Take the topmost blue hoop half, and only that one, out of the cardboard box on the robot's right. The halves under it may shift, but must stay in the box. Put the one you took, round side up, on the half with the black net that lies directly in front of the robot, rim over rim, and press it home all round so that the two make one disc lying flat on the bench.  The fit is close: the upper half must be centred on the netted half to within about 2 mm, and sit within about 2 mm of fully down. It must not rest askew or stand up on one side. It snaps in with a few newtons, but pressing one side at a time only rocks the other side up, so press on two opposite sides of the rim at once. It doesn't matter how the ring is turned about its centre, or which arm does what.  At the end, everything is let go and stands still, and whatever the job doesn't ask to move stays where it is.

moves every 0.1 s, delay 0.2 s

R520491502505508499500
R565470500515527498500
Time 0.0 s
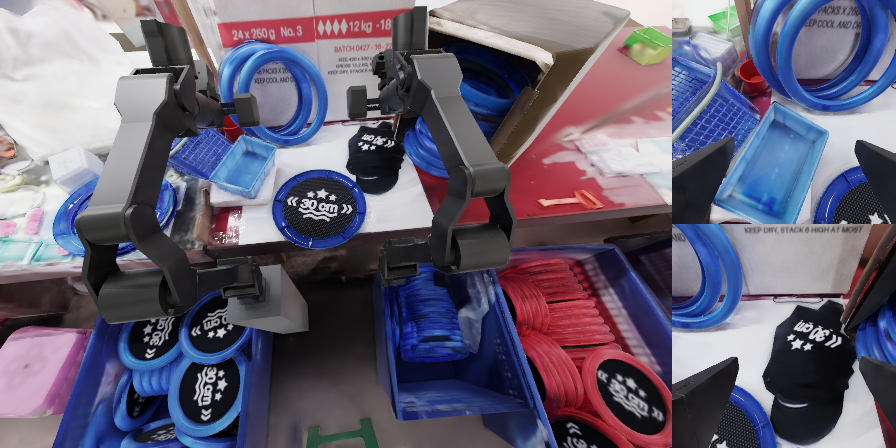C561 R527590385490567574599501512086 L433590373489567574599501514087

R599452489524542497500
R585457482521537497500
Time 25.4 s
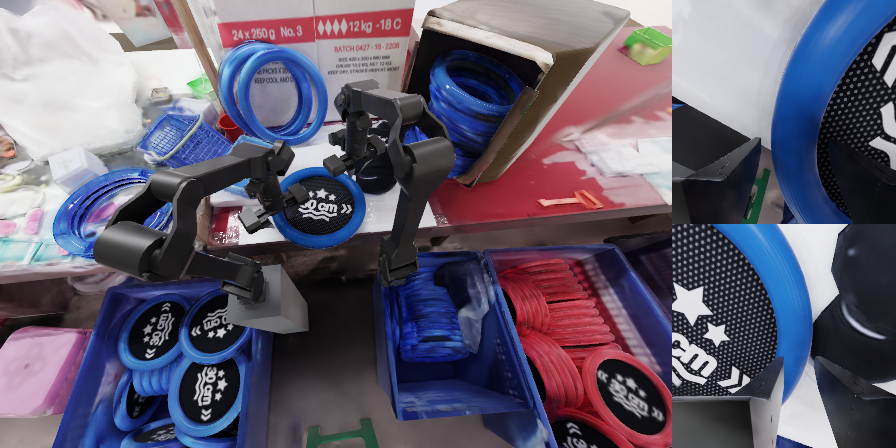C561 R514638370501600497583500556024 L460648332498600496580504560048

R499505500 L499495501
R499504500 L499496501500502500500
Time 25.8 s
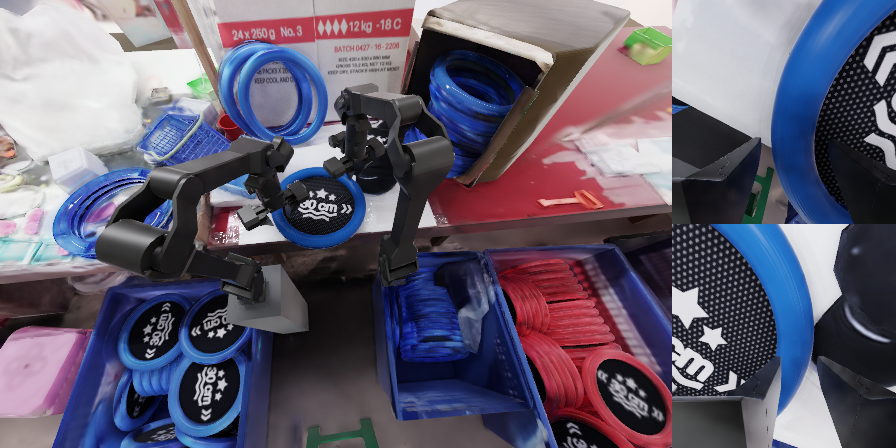C561 R514640370501600497583500556026 L460646333498600495582504558048

R500504500500500500493 L500500500500500500479
R500505500
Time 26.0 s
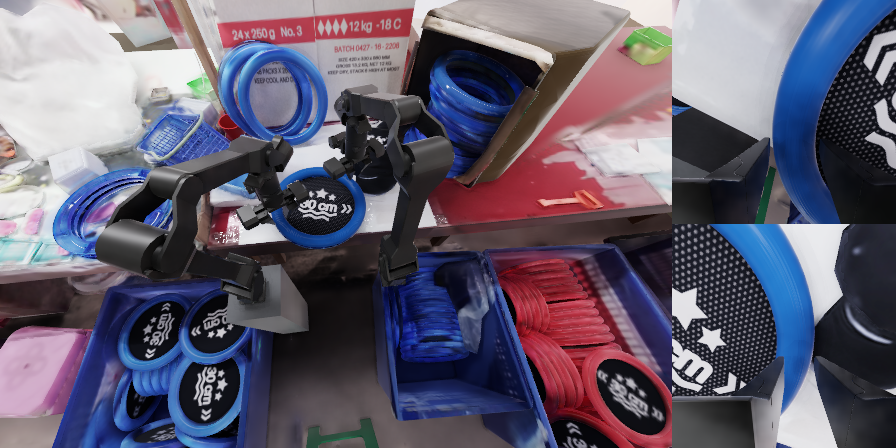C561 R514641370501600497583500556019 L459646333498600495582504557025

R500505500 L500501500500500500505
R500504500
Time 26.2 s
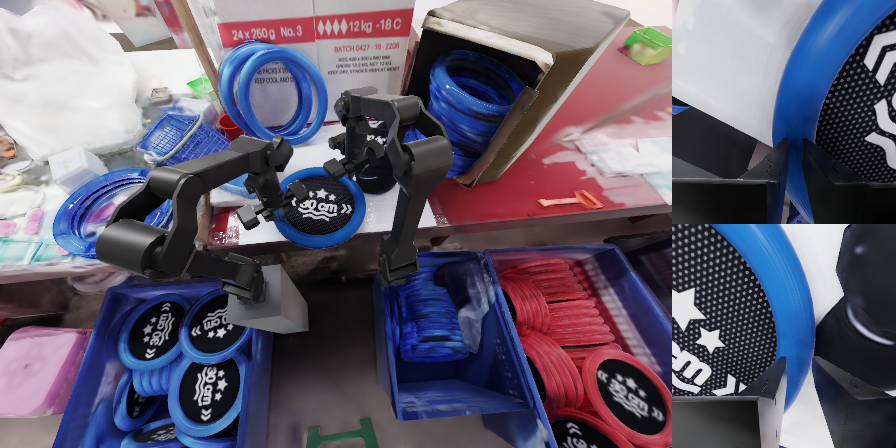C561 R514642370501600497583500556014 L459646333498600495582505557012

R500504501
R499505501
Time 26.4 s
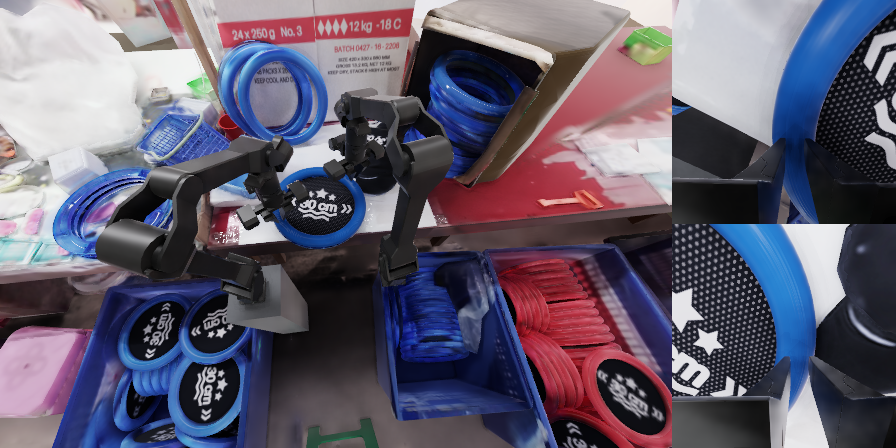C561 R514643370501600497583500556013 L459646333498600495582504557013

R500504500
hold
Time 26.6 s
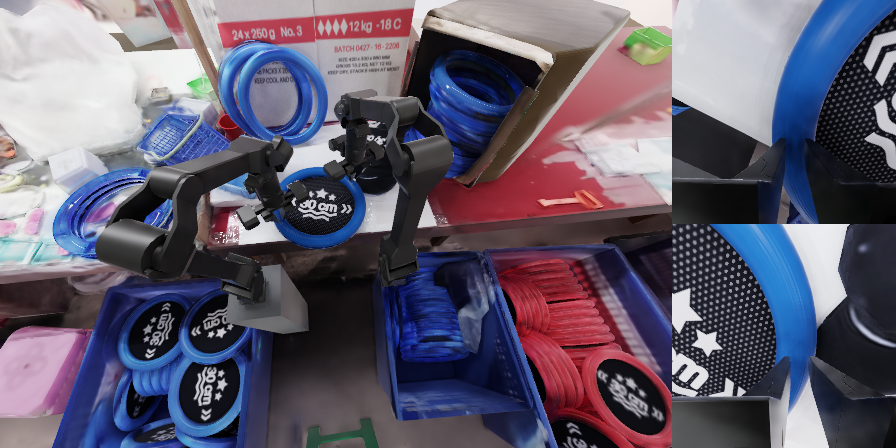C561 R514644370501600497583500556013 L459646333498600495582504557013

hold
hold
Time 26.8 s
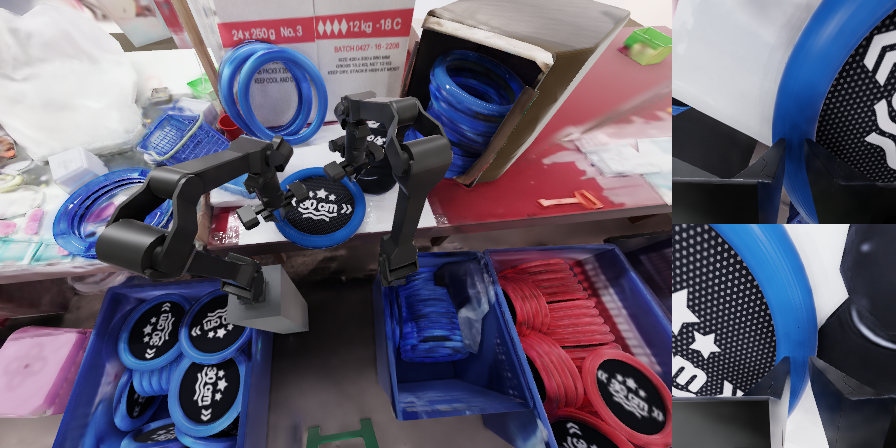C561 R514644370501600497583500556013 L459646333498600495582504557013

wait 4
R499501501 L500502501
hold
hold
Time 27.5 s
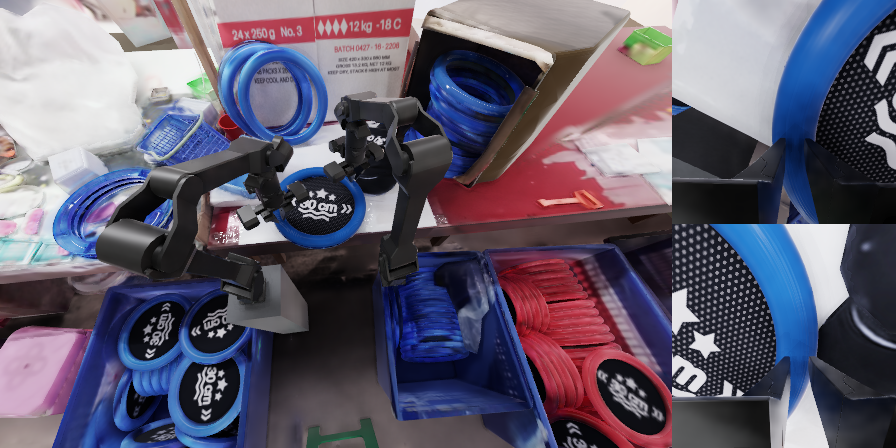C561 R514645370501600497583500556013 L459646333498600495582504557013

hold
R500507500 L500502500
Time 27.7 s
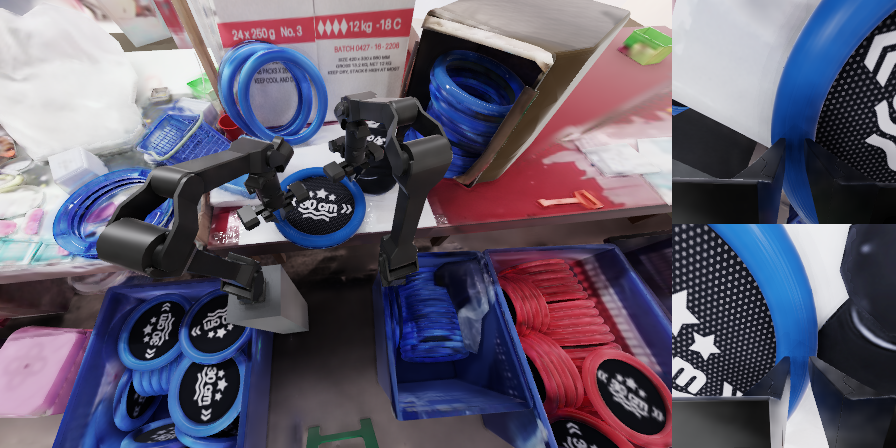C561 R514645370501600498583500556013 L459646333498600495582504557013

R500509499 L500504499
R500507499 L500503500
